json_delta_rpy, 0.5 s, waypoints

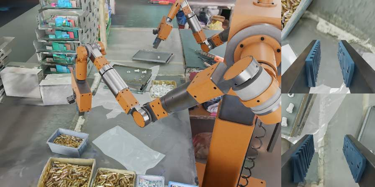R 486 -469 187, 41 15 -90, 34 -94 0, 37. L 615 166 117, 20 -5 -98, 68 -71 18, 22. Camera 75 867 760, 30 -78 -55, -94 -35 0

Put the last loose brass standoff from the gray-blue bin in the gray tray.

{"right": {"position": {"x": 0.1, "y": 0.1, "z": 0.1}, "rotation": {"roll": 0.0, "pitch": -0.1, "yaw": 0.0}, "grip": 0.43}, "left": {"position": {"x": 17.8, "y": 90.2, "z": -20.6}, "rotation": {"roll": 2.2, "pitch": 10.8, "yaw": 26.2}}}
